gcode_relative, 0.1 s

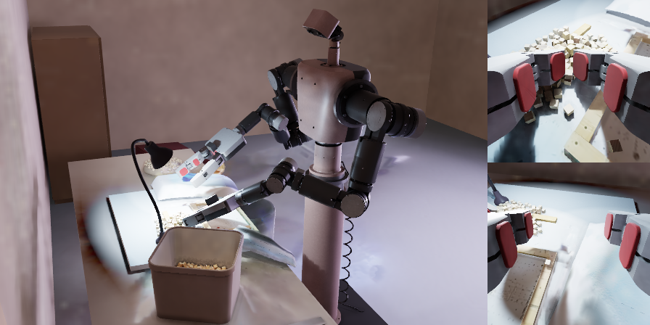R 515 -160 102, 83 20 -53, 21 -98 -3, 106. L 568 51 28, 50 -68 -53, -82 -58 -3, 14. Camera 945 1681 851, -32 -88 -34, -94 34 0

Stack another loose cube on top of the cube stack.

T2 G91 G1 X-0.1 Y0.2 Z4.5 A0.0 B0.0 C0.0 S13.5
